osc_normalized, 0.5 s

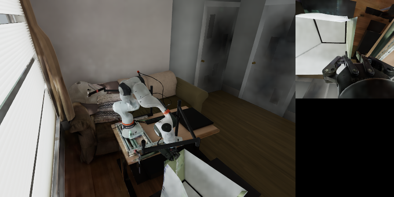R -535 -207 388, 4 -29 -96, 98 22 -2, 40. Camera -1260 355 1362, 81 -37 -46, -42 -91 0

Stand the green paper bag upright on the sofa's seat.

[0.003, 0.002, -0.063, 0.000, 0.000, 0.000, 0.09]
